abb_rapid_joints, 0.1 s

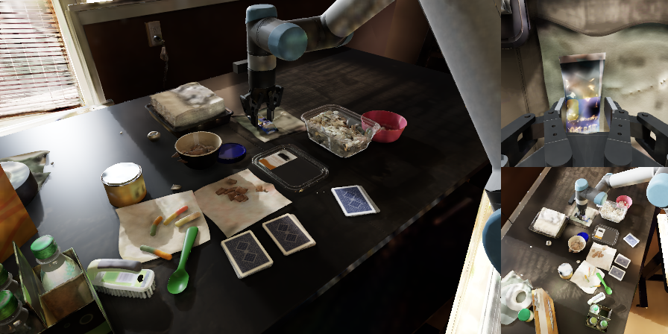R joints -208 -45 82 -127 -90 -8, 694 -213 27, 0 0 -100, -34 -94 0, 44. Camera 190 499 473, 50 -64 -58, -80 -60 -3
MoveAbsJ [-207.6,-45.1,82.0,-127.0,-90.1,-7.7], vmax, fine, tool0;
g_MoveTo 43.9;

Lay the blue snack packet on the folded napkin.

MoveAbsJ [-207.5,-45.2,81.9,-126.9,-90.0,-7.6], vmax, fine, tool0;
g_MoveTo 32.8;
